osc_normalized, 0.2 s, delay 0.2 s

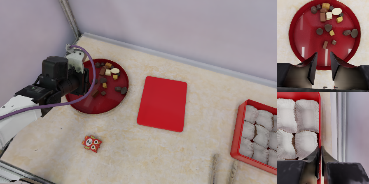R 477 -516 58, 61 -4 -79, -6 -100 0, 4. L 417 323 139, 75 3 -66, 4 -100 0, 33. Camera 152 1 750, 43 15 -89, 33 -94 0

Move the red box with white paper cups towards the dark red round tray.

[-0.012, 0.012, 0.188, 0.003, 0.008, 0.000, 1.00, 0.000, 0.000, 0.000, 0.000, 0.000, 0.000, 0.25]
